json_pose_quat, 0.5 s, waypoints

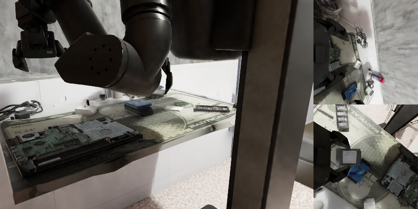R 351 -99 83, -11 14 -98, 79 62 0, 70. L 374 335 212, 77 -22 -60, -27 -96 1, 92. Camera -418 504 306, 76 -59 -27, -61 -79 0
{"right": {"position": [0.351, -0.099, 0.083], "rotation": [0.083, -0.436, -0.895, -0.039], "gripper": 0.070}, "left": {"position": [0.374, 0.335, 0.212], "rotation": [0.064, 0.887, -0.122, 0.441], "gripper": 0.092}}

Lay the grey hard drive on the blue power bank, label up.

{"right": {"position": [0.376, -0.046, 0.084], "rotation": [0.087, -0.139, -0.986, -0.013], "gripper": 0.029}}
